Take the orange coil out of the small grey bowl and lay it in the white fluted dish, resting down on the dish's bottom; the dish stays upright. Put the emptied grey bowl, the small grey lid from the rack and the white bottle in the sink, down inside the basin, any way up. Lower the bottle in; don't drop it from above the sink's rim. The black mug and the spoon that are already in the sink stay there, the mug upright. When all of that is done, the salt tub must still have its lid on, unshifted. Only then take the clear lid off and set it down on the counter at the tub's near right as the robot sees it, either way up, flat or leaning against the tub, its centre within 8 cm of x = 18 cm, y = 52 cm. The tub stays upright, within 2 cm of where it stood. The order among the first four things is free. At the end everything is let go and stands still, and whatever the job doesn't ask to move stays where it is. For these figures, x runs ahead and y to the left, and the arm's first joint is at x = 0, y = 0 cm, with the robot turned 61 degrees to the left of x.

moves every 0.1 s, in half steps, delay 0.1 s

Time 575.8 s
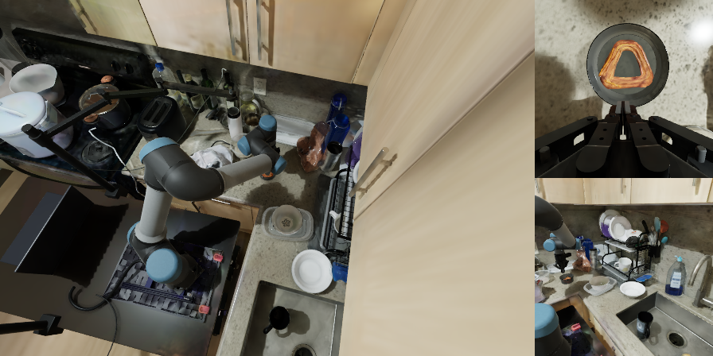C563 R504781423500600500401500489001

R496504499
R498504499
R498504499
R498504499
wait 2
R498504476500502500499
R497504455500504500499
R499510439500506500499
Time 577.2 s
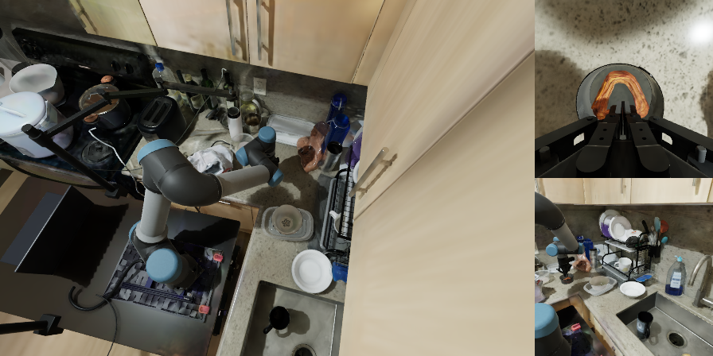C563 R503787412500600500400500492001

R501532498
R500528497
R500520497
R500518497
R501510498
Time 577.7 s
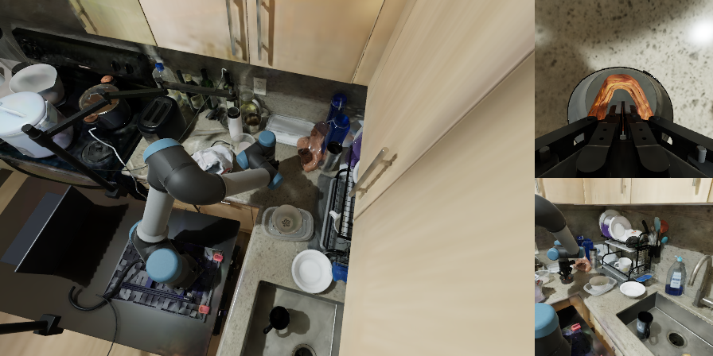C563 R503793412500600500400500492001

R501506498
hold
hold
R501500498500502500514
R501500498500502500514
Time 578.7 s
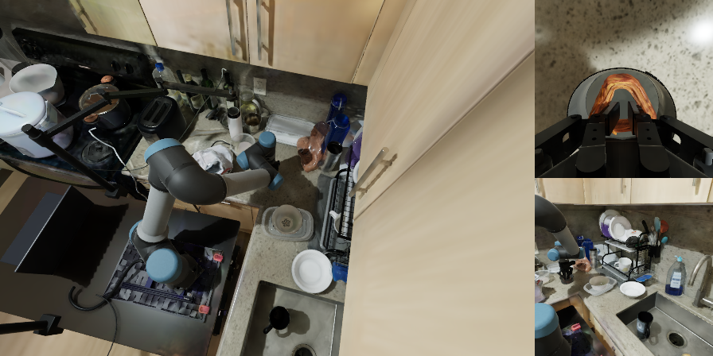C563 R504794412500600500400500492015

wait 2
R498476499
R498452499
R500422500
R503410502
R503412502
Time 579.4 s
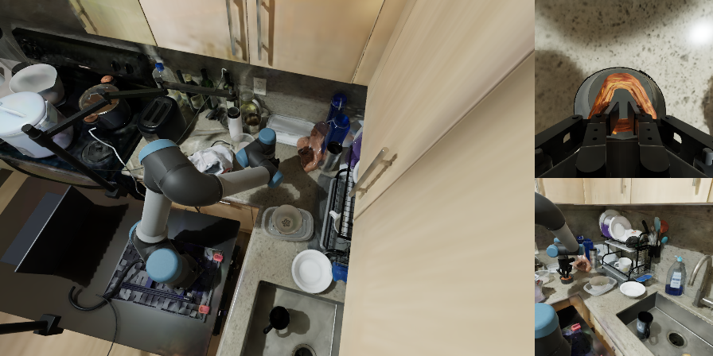C563 R503786411499600500400499492015

R503424502
R503454502
R505474504
R505490504
R504490505
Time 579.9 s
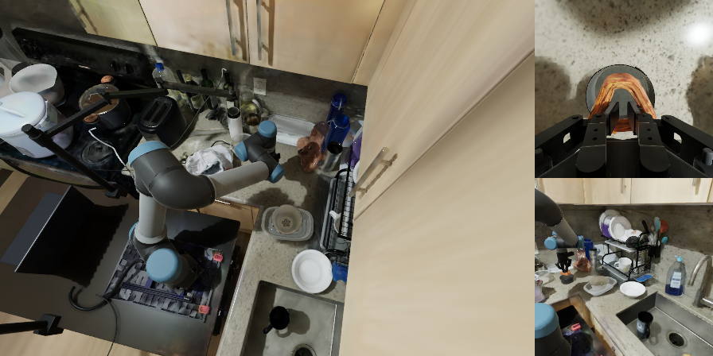C563 R503776411499600500400499492015

R502490504
R502492504
R502494501
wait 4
R506490472
R515482444
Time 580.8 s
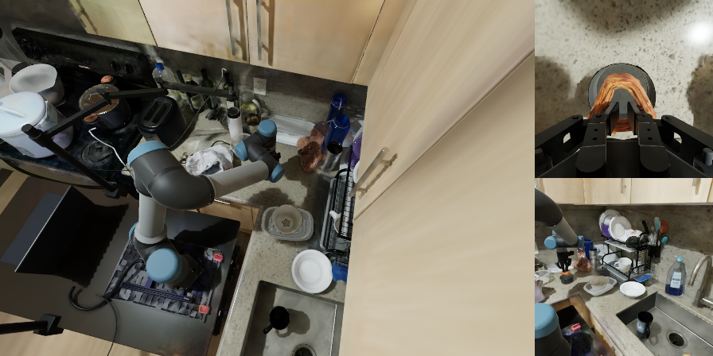C563 R503775411500600500400500492015

R526472399500498500500
R531470376
R534474355499496502500
R535478354500496500500
R535486351
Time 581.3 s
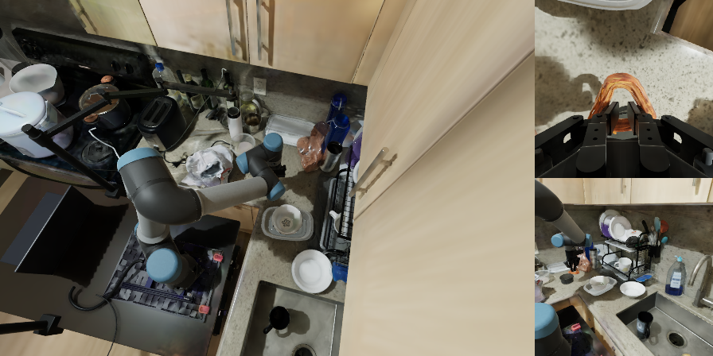C563 R510769388500600500400500491015

R535492351500496500500
R535498351
R535502351499496502500
R533502350500496500500
R533504350
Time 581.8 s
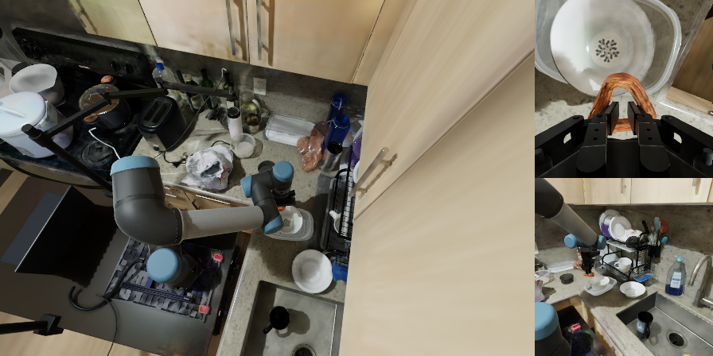C563 R518767354500600500401500488015

R535502351500496500500
R535504351
R540506355500496500500
R542512354
R558522363
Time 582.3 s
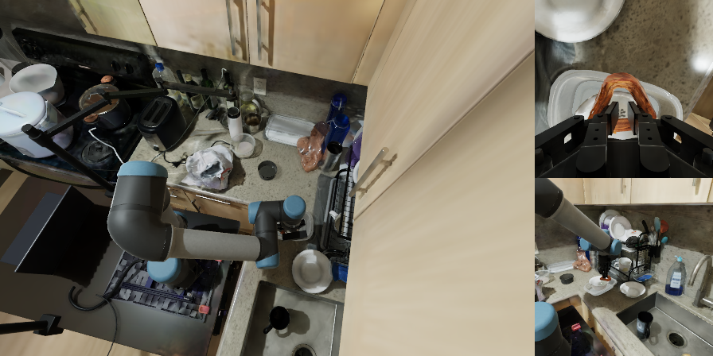C563 R527767321500600500401500485015

R567532368499498502500
R581544386
R587550395
R578550423
R563542443
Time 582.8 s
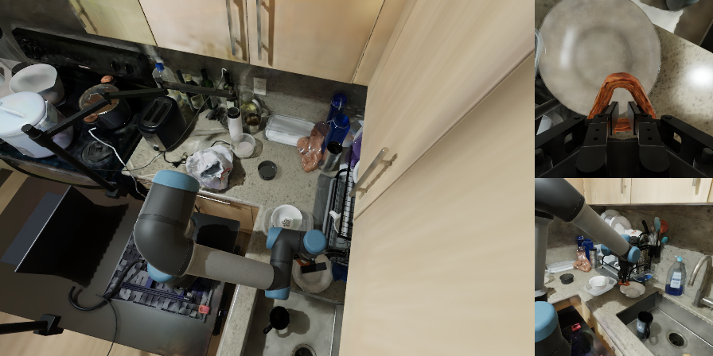C563 R543774295500600500401500484015

R532526474
R514514488
R500506500
R500504500
hold
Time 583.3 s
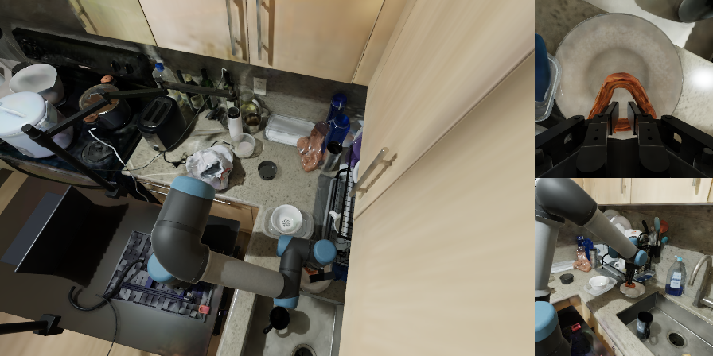C563 R550778289500600500401500484015

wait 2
R504520488
R508538476
R509554472
R507554478
R503550490
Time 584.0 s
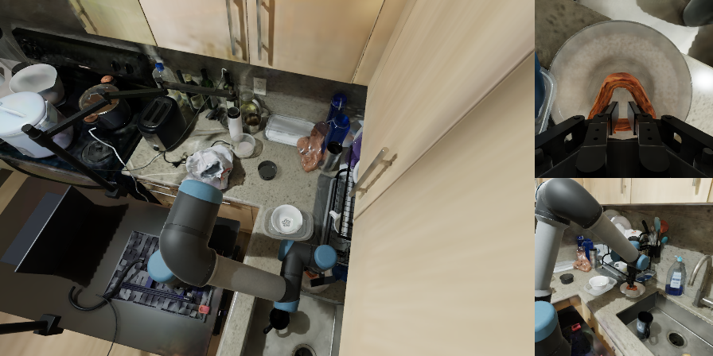C563 R551785286500600500401500484015

R504546495
R500536500
R498528499
R497514500
R497508500
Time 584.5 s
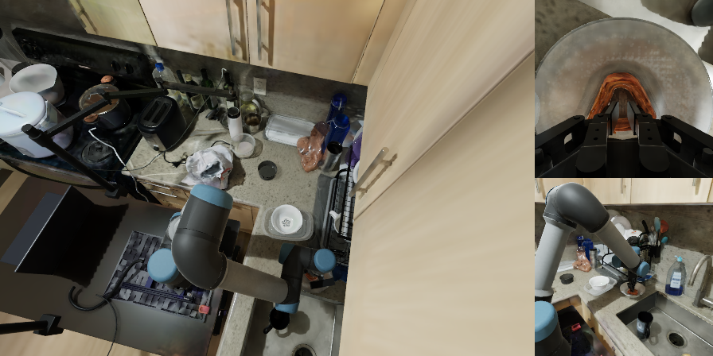C563 R552793285500600500401500484015

R496502502
R497502500
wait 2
R497500500500500500485
R497498500500500500485
R500498500500500500485
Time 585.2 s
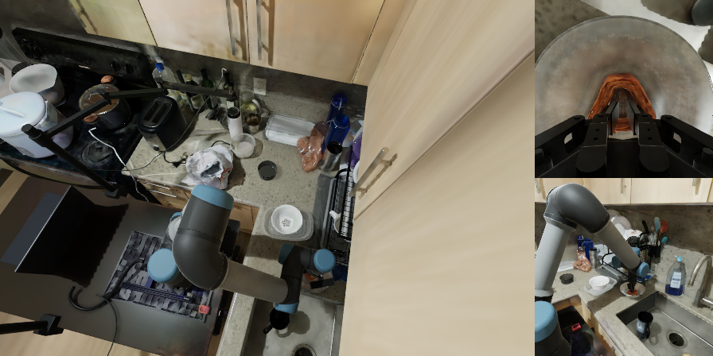C563 R552793285500600500401500484008

hold
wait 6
R496470502
R492440501
R486394509495496494499
R485372516491492488499
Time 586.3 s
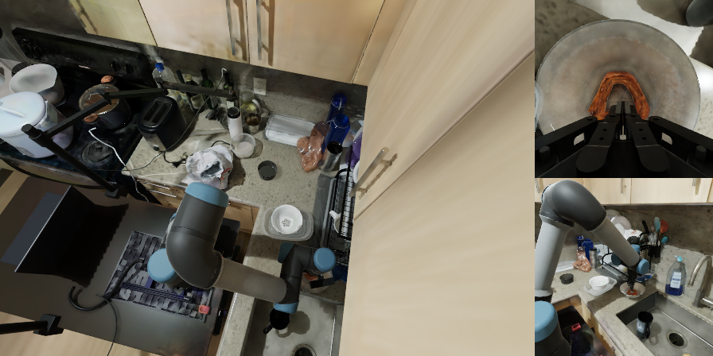C563 R551787285500600500401500484001

R484354531481484476514
R486356542474478468505
R486360555467470457511
R488362559462468454500
R487364563462466451511
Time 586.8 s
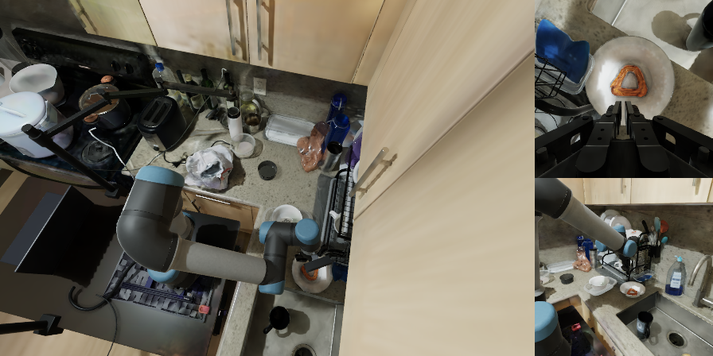C563 R548755293524596484407517467009

R487362563459466451506
R496362562462468454510
R503362562462468454505
R526364555470472460509
R543368553471476466500
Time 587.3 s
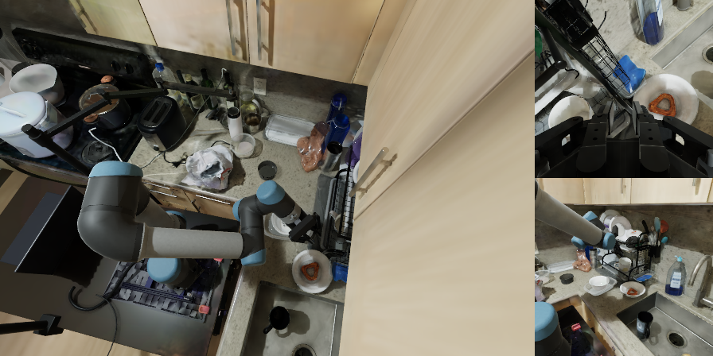C563 R547724307562572469429534438023

R571380539480484477505
R585394534485488484500
R584424518495494494500
R572446514
R540478507
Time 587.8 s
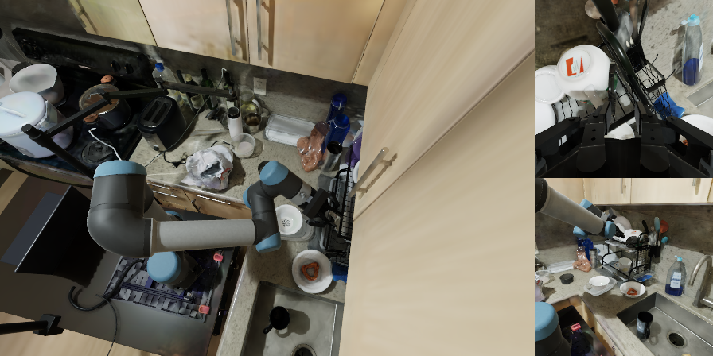C563 R563700314575558468442536427028

R518492503
R500504500
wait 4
R515514494
R530526487501500498500
R544536481
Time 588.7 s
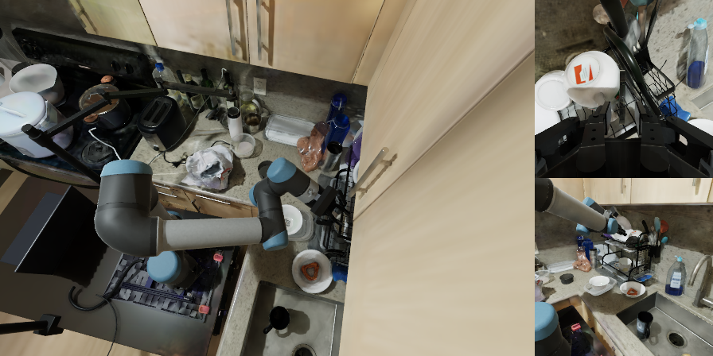C563 R567699314575558468442536427028

R546536479502502497500
R539530482
R534524485
R528518489
R527518490
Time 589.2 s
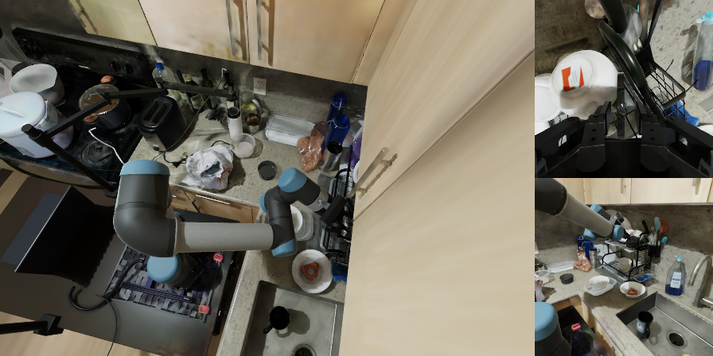C563 R576705311576557468442537428028

R515510494
R508504496
R503498500501500498472
R503498500501500498472
R501498498500500500473
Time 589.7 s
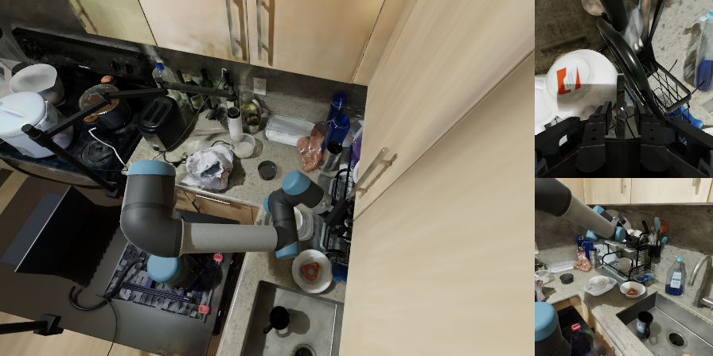C563 R578707310576557469442538428019

R501498498500500500488
R501500498500500500491
R500500497500500500491
R500500497500500500491
hold
